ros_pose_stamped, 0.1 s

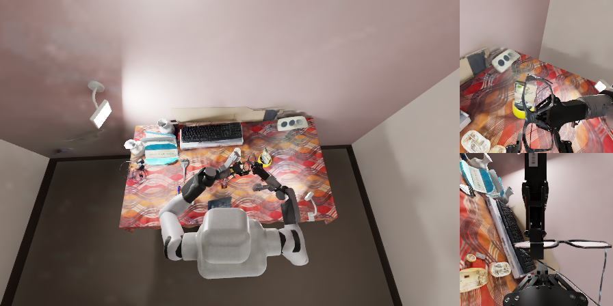R 429 -140 208, 77 64 -1, 38 -44 82, 0. L 393 -103 231, 33 -77 -54, -87 -47 15, 55. Camera 55 -7 1300, 38 -1 -93, -4 -100 -1
right_pose: {position: {x: 0.4290, y: -0.1400, z: 0.2076}, orientation: {x: 0.481, y: 0.524, z: 0.697, w: 0.090}}
right_gripper: {position: 0.0000}
left_pose: {position: {x: 0.3931, y: -0.1026, z: 0.2305}, orientation: {x: 0.773, y: -0.418, z: 0.372, w: 0.298}}
left_gripper: {position: 0.0552}

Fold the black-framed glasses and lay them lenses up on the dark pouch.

right_pose: {position: {x: 0.4288, y: -0.1333, z: 0.2292}, orientation: {x: 0.478, y: 0.524, z: 0.699, w: 0.092}}
left_pose: {position: {x: 0.3931, y: -0.1026, z: 0.2305}, orientation: {x: 0.774, y: -0.418, z: 0.372, w: 0.298}}
left_gripper: {position: 0.0403}
